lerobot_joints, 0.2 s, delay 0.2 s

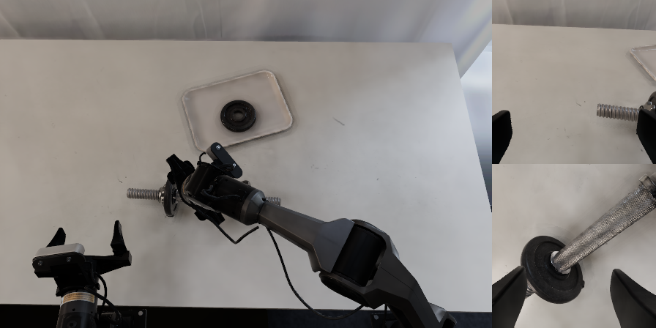R joints 53 125 -108 -9 54 113, 281 146 119, 29 24 -93, -70 -61 -38, 66. L joints 2 3 0 6 21 -9, 176 330 174, 92 15 -36, 15 -99 -2, 100. Camera -14 21 930, 41 1 -91, 1 -100 -1
{"right_j1.pos": 52.9, "right_j2.pos": 125.3, "right_j3.pos": -107.8, "right_j4.pos": -9.1, "right_j5.pos": 54.3, "right_j6.pos": 113.2, "right_grip.pos": 67, "left_j1.pos": 1.9, "left_j2.pos": 2.5, "left_j3.pos": 0.0, "left_j4.pos": 6.0, "left_j5.pos": 20.9, "left_j6.pos": -8.9, "left_grip.pos": 100}

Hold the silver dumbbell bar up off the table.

{"right_j1.pos": 52.7, "right_j2.pos": 131.7, "right_j3.pos": -105.1, "right_j4.pos": -11.6, "right_j5.pos": 45.2, "right_j6.pos": 116.7, "right_grip.pos": 66, "left_j1.pos": 1.9, "left_j2.pos": 2.5, "left_j3.pos": 0.0, "left_j4.pos": 6.0, "left_j5.pos": 20.9, "left_j6.pos": -8.9, "left_grip.pos": 100}
